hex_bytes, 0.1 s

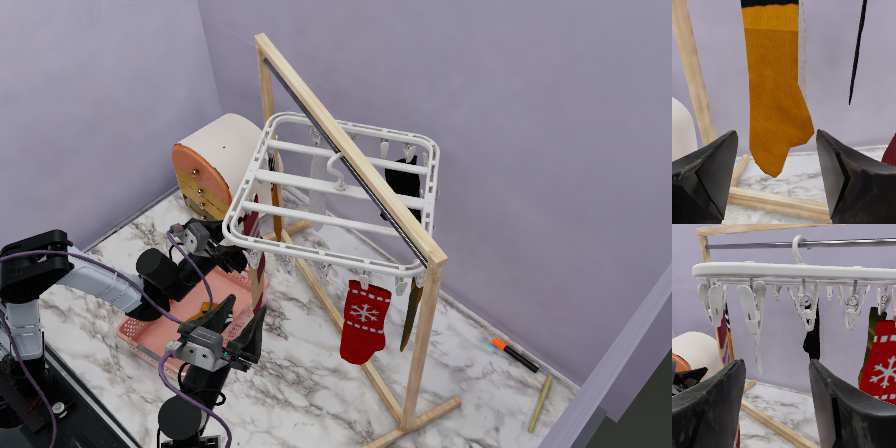R -138 896 592, 36 -43 83, 92 0 -40, 49. L -180 1090 910, 69 -39 61, 66 0 -75, 63. Camera 1371, 0 76 65, 100 0 0

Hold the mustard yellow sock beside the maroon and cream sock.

8008008008008008007148037F780180080080048C
